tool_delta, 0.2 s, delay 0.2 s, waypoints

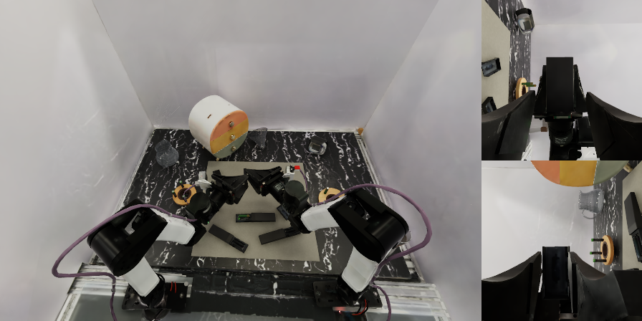R 19 638 444, -58 0 82, -1 100 0, 33. L -10 637 409, 57 -1 82, -1 -100 -1, 60. Camera 817, -2 78 62, 100 3 0

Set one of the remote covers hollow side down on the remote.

R499500500500499500485 L500497500501500501496
